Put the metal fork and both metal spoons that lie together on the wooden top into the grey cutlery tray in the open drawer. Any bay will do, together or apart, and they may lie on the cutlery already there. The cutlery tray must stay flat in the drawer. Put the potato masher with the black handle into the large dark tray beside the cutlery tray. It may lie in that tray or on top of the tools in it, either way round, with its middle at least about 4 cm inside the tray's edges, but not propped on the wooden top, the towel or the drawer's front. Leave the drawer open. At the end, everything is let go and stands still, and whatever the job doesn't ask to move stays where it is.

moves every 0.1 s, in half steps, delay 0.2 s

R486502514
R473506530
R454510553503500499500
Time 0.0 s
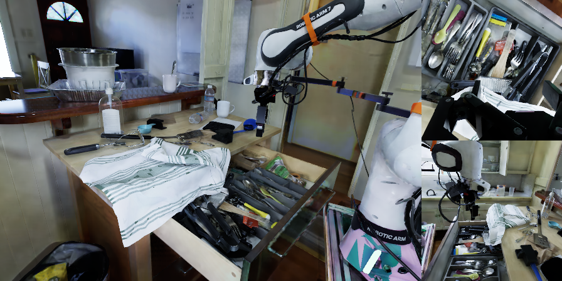C521 R547571448499598481472481406088e625464381

R436512570504498500500
R434512571
R430514576
R426516579503498499500
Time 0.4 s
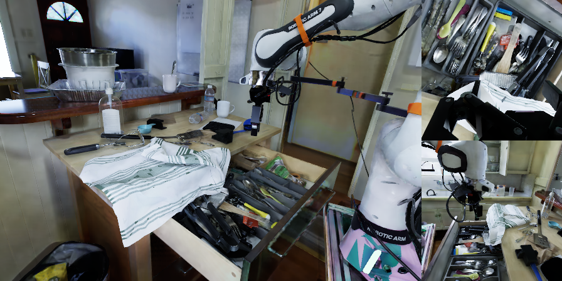C521 R540573455499599483471484406088e618464385

R428514579
R428514581504498500500
R425514582504496500500
R428514579506496500500
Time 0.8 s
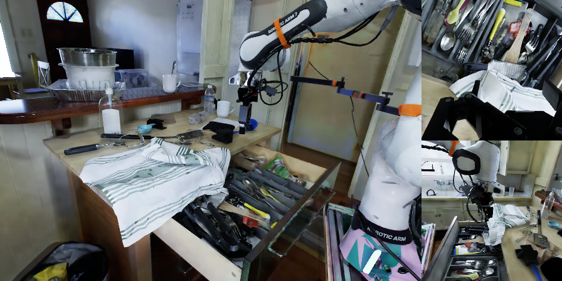C521 R532575464499599485471486405088e608465390

R427514583506496500500
R424514584506498500500
R428514581506498500500
R427514583506496500500
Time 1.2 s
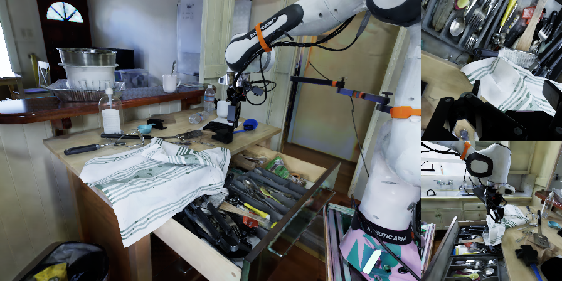C521 R523577474500599489472489405088e596468395

R426516585506496500500
R429514582504496500500
R431516585504498500500
R430516586504498500500
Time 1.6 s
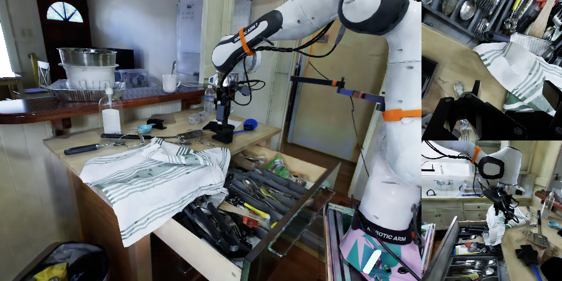C521 R512579485500600494473494404088e585474401

R432514581503498499500
R430514580503496499500
R428514579
R434514571501496498500
